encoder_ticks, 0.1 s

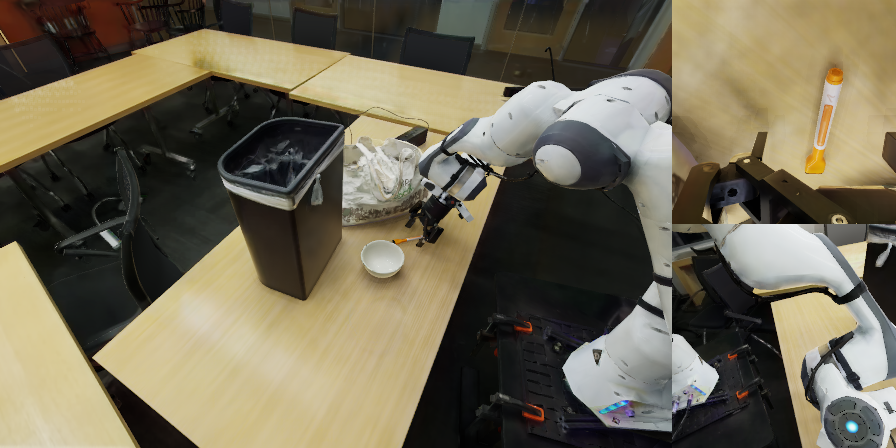R joints -18 38 -28 -118 74 135 -134, 458 -363 17, 41 23 -88, -49 87 0, 84. Camera 484 431 822, 21 -68 -70, -96 -28 -2
1841,2482,1730,708,2895,3581,526,84

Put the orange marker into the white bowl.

1841,2484,1728,709,2891,3581,526,80
